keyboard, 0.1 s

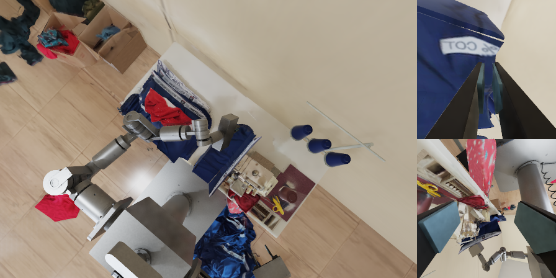R 262 1178 -442, -33 67 66, -89 1 -46, 70. L 134 1056 172, 54 78 33, 27 -53 81, 9. Camera 1308, 0 99 11, 100 0 0

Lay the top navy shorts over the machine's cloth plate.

L> f4 x9
